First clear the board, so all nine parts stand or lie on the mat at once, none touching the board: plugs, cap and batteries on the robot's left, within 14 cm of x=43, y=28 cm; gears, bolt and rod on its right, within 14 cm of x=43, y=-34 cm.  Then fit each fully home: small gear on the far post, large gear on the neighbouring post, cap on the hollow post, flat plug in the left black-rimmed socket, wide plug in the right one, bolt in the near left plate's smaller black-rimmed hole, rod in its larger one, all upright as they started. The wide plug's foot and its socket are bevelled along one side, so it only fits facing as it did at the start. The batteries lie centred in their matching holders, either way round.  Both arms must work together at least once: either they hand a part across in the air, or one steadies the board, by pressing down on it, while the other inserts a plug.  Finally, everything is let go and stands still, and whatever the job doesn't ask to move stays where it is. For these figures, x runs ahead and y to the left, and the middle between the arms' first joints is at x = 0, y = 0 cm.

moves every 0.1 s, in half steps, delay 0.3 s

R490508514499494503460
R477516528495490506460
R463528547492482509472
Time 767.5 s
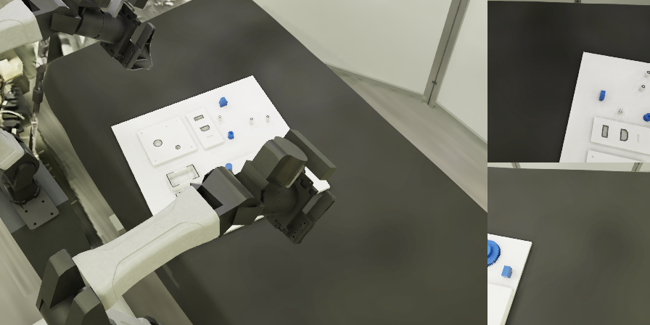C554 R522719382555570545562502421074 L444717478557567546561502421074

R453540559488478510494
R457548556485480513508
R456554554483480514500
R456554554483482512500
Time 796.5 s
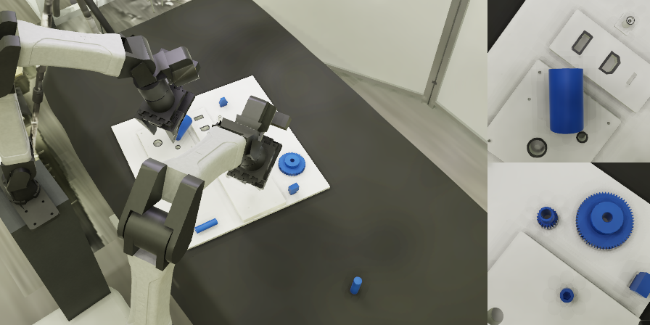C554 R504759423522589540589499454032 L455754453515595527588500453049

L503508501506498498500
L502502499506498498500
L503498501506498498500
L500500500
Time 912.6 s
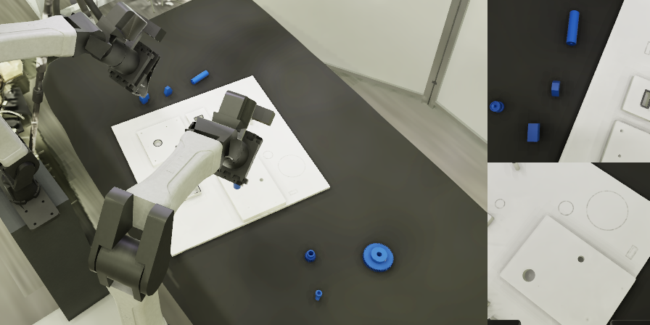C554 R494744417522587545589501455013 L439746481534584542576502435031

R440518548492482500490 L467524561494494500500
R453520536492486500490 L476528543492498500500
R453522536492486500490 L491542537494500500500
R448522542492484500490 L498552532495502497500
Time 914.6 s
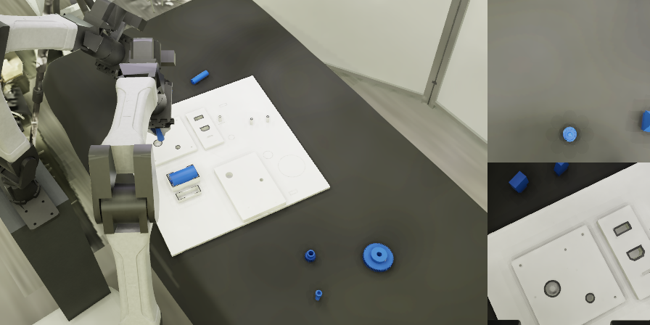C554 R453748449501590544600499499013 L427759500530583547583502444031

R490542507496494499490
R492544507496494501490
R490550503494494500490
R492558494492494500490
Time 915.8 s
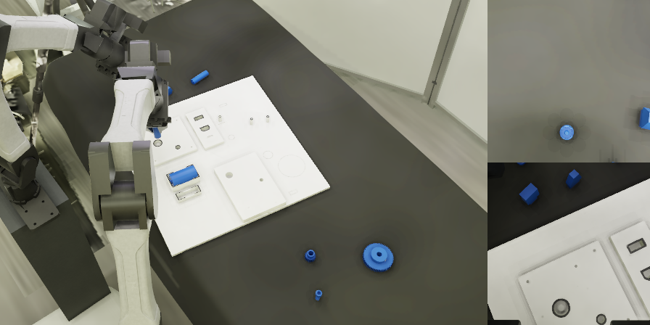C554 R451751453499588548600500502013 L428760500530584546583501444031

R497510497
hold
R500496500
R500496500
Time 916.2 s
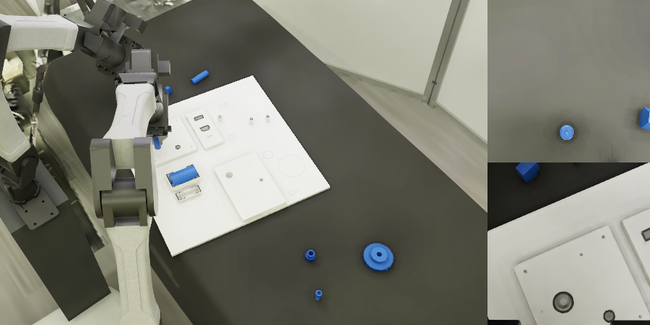C554 R450757451499591542600500504013 L428760500530584546583501444031

R500496500
R500496500
R500496500
R501496502
R501494502
R501494502
R501494502
R497494518 L512504519
R495496531 L523506535
R494496533 L523500535
R494506529 L531490545505500496500
R495514518 L533484551508500493500
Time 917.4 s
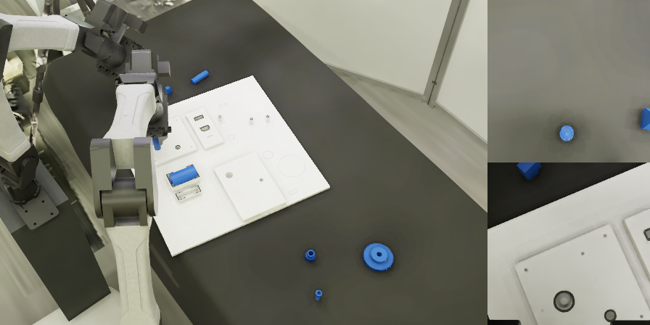C554 R450758452498591542600500504013 L428762500529585544583501444031

R495514518 L532490549508500493500
R495512518 L527492540507500496500
R496508520 L523488535507500496500
R497506518 L522486531507500496500
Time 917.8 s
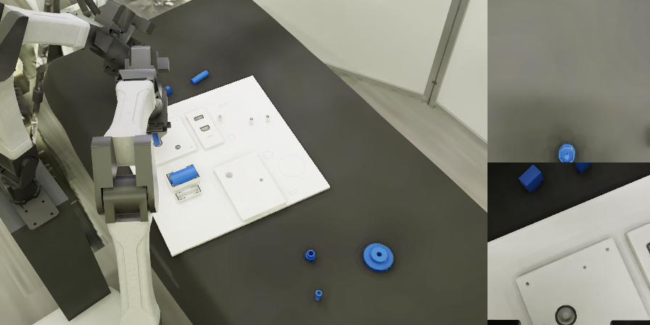C554 R449759455498591542600500505013 L430766504528586543583501444031

R499508517 L519488526507500496500
R498510515 L517490522507502496500
R498512515 L517494520507502496500
R499516511 L514498517505500496500
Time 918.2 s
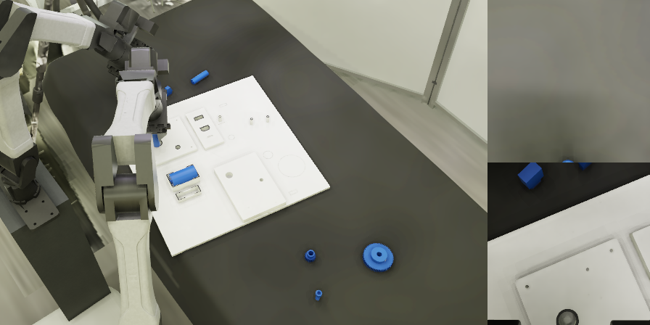C554 R449760455498591542600500505013 L431768506528586543583501444031

R500518506 L510498512
R499518504 L507496508
R501518502 L506492506
R501518502 L508492506
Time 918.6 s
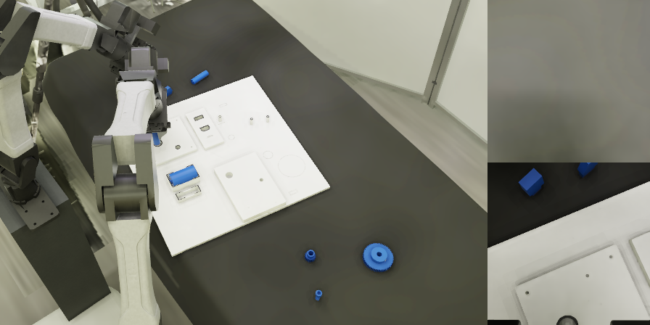C554 R449760457498590544600500505013 L433769508529584545583501444031

R501518502 L509492508
R501518502 L509492508
R501514502 L508492506
R499506504 L508490506
R499496504 L507490508
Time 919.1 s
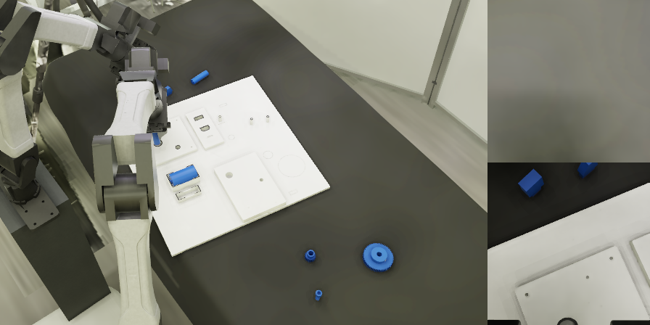C554 R449761457498590543600500505013 L433770508529585545583501444031

R499494504 L507490508
R499494504 L506492506
R499494504 L504494505
R499494504
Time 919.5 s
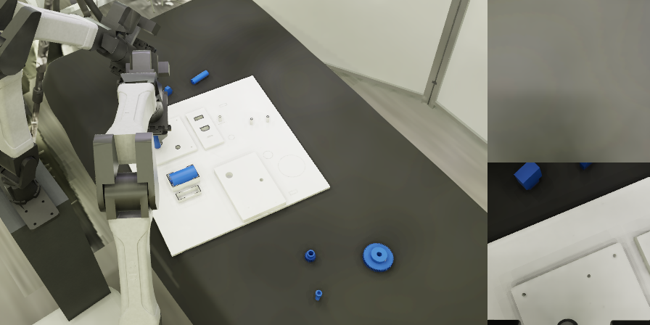C554 R449763456498591542600500505013 L433769508529584545583501444031

R499494504
R499494504
R499494504
R499496504
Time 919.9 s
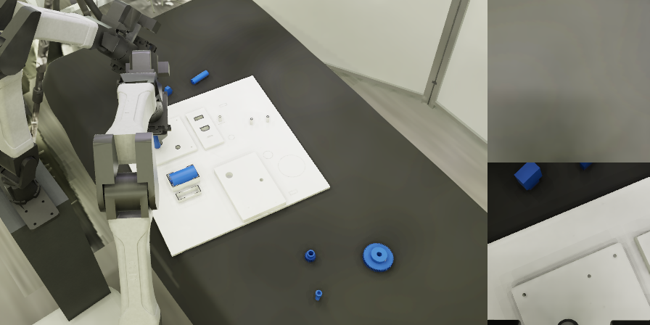C554 R449763456498591542600500505013 L433768509530584546583501444031

hold
hold
hold
hold
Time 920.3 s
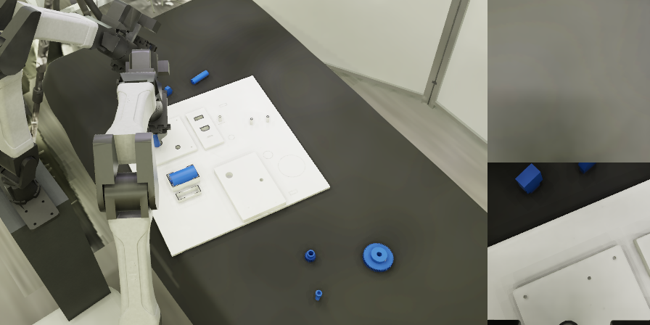C554 R449763457498591542600500505013 L433768509530584546583501444031

R502500499501498497490
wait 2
R502502493
R505502494
R503502495
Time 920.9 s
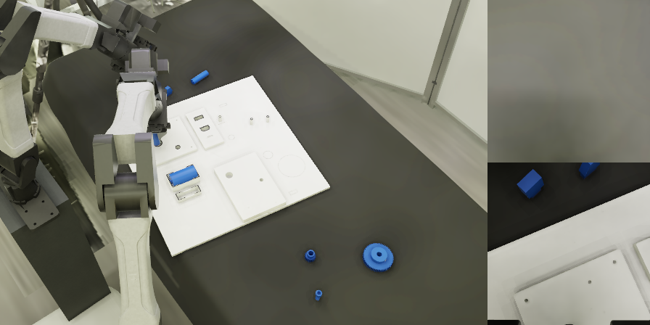C554 R448762458498590544600500505013 L433768509530584546583501444031

R503502495
R503502495
R503502495
R503502495
R503502495
R503500497
R502496499
R503494501
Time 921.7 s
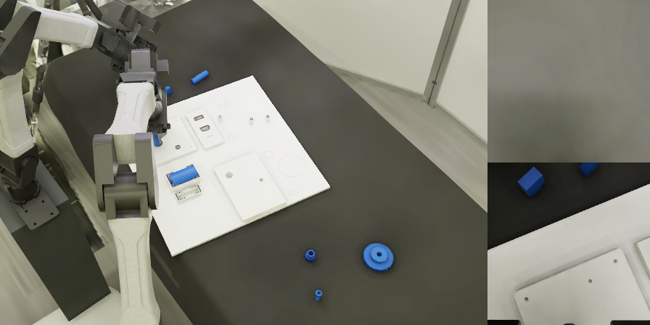C554 R448763457498590543600500506013 L433768509530584546583501444031

R503494501
R500494500
R500494500
R500494500
R500494500
R500500500500500500490 L499500498500500500470
R500506500 L499500498500500500470
R499510498498500501490 L500500500500500500485
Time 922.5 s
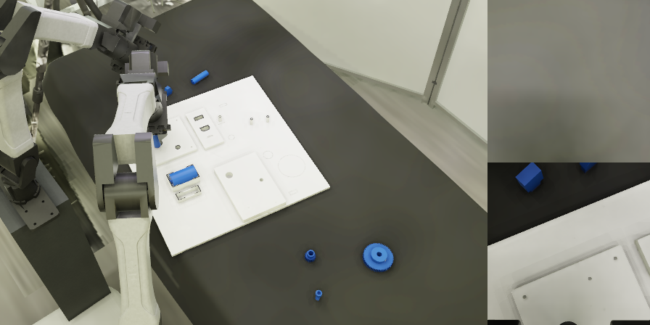C554 R449763457498591542600499506013 L433768509530584546583501444031

R501512497 L499500498500500500490
R501516496496500499490 L499500498500500500490
R501520496 L500500500500500500490
R501520496
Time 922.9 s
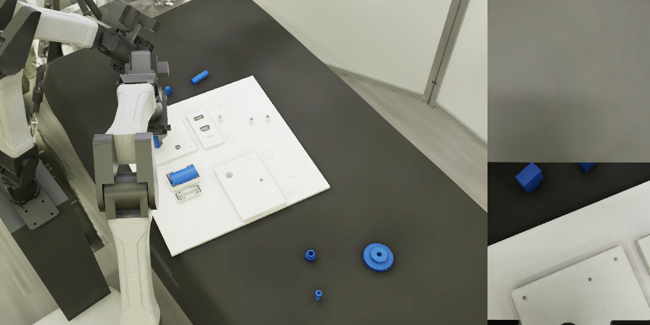C554 R449764457498590543600499506013 L433768509530584546583501444011

R501520496494500500490
R501520496494500500490
R501520496
R501518496
R501518496
R499518498
R500518500496500499490
R501518502
R499516504498500501490
R500516506
R500516506500500500490
R500516508
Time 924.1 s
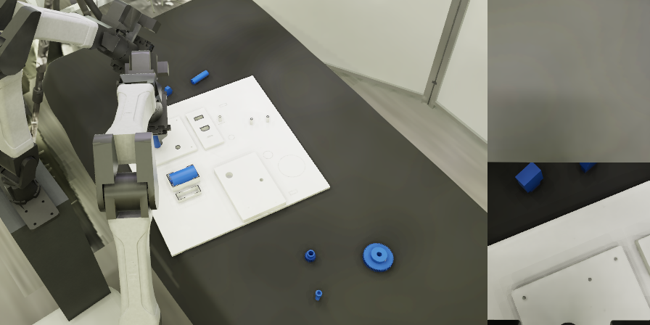C554 R449764457498590543600499506013 L433768509530584546583501444011

R499516511
R499516511502500499490
R500514513
R500514513503500501490
R500514513
R498514515504500501490
R498514515
R499514511
R499512504
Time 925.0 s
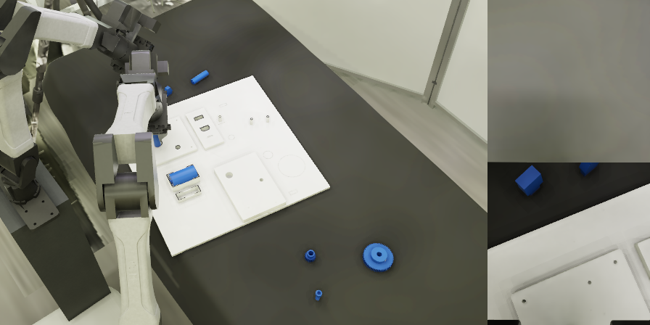C554 R449764458498590544600499506013 L433768509530584546583501444011

R499508504
R499506504
R499506503
R499508503
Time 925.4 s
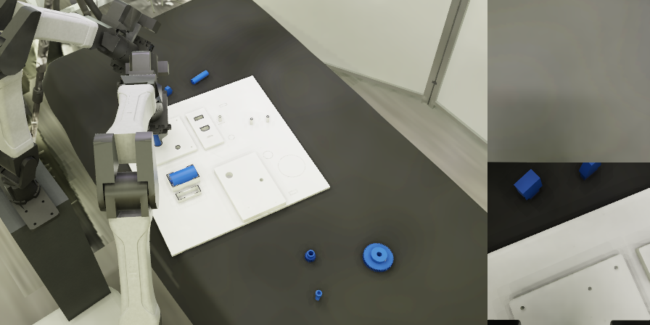C554 R449765459498590544600499505013 L433768509530584546583501444011

R499508503
R500510500498498501490
R499508498
R499506498
R499504498
R499504496
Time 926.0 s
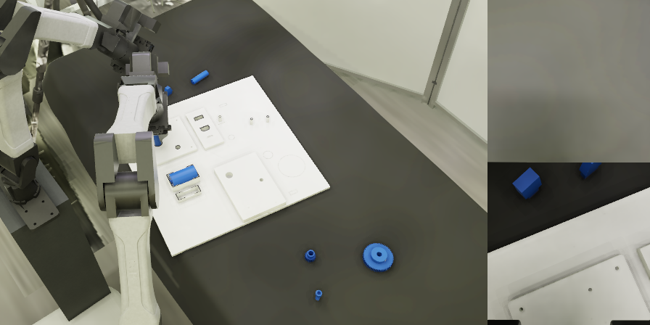C554 R449766459498590544600499506013 L433768509530584546583501444011

R499504498
R499504498
R499504498
R501504497
R501504497
R501504497
R501504496
R501504497
R501504497
R501504497
R501504497
R499500498
R499494498
R502494499500500500519
R502492499500500500519
R500488500502500499517
R500482500
R500474500504502501500
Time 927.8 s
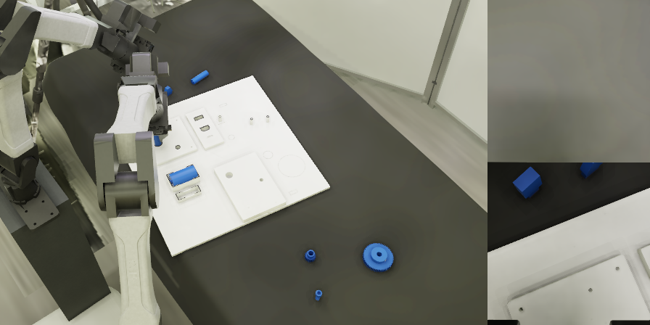C554 R449766459498590544600499506023 L433768509530584546583501444011

R500466500
R500456500507502502500 L500494500502500499490
R499444503509502501500 L501486502503500497490
R501424489509502501500 L503476503507500496490
R502404479509502501500 L504464507509500495490
R515376460511506501500 L504440505509502495490
R527356452515510502500 L505414503508502493490
R543376443519518500506 L525402494510508493490
